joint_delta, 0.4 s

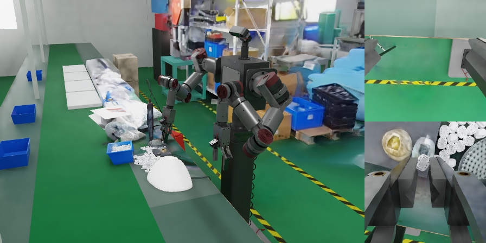R joints 154 -103 -100 -63 4 114 21, 410 -94 76, 20 4 -98, 24 -97 0, 12. L joints 36 47 -65 -113 -79 130 -69, 319 473 164, 0 0 -100, 4 -100 0, 83. Camera 944 1674 869, -32 -88 -34, -94 35 0

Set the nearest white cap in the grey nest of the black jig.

R511501502514503498494489
